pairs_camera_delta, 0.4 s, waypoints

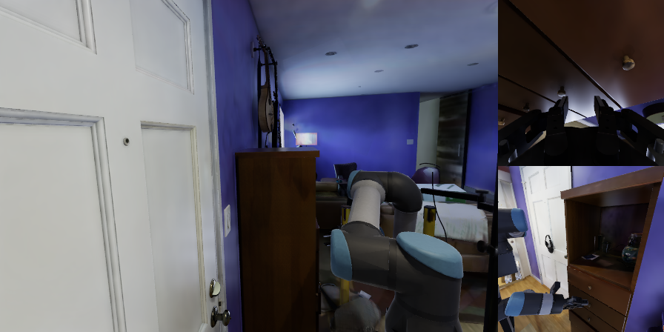R 443 419 1374, -65 31 69, 8 -88 47, 36. Camera 478, -3 -99 -12

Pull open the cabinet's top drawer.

position x=+6 y=-75 z=-16 rotation rx=+0.4 ry=+0.2 rz=-0.1 grip=-1
